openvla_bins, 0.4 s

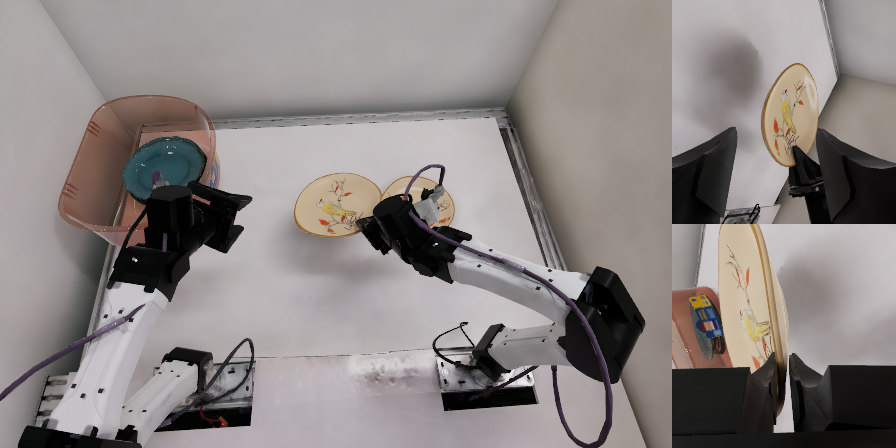R 62 -2 881, -25 -35 90, 49 76 43, 7. L -193 -22 795, 18 -40 90, 35 -83 -44, 63. Camera 940, 0 -49 -87

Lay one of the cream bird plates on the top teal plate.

133 137 135 119 137 122 0 154 136 118 133 138 141 186
